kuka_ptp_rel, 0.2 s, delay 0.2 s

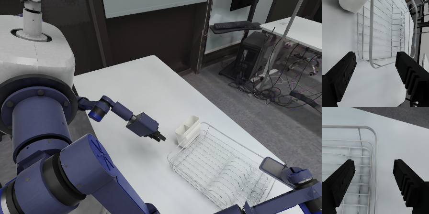R joints -50 64 109 -94 40 89 -32, 639 -518 155, 54 19 -82, 33 -95 0, 40. L joints 59 110 -23 -91 20 65 -96, 346 -138 143, 56 -55 -62, 20 -63 75, 40. Camera 80 -602 822, 37 64 -67, 87 -50 0

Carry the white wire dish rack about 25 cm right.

R: PTP_REL {A1 0.11, A2 0.07, A3 -0.01, A4 0.09, A5 -0.08, A6 -0.01, A7 0.13}
R: GRIP(40.9)
L: PTP_REL {A1 0.03, A2 0.05, A3 -0.09, A4 0.03, A5 -0.08, A6 -0.12, A7 -0.03}
L: GRIP(40.7)
